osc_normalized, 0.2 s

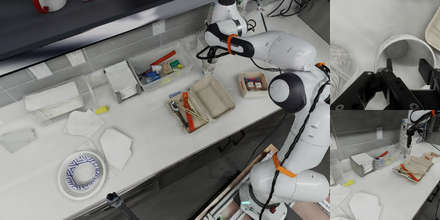R 625 -305 143, -2 1 -100, -39 92 2, 45. Camera 173 421 1119, 34 -30 -89, -65 -76 1

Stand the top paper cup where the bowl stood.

[0.000, -0.001, -0.002, 0.004, 0.000, 0.000, -0.16]
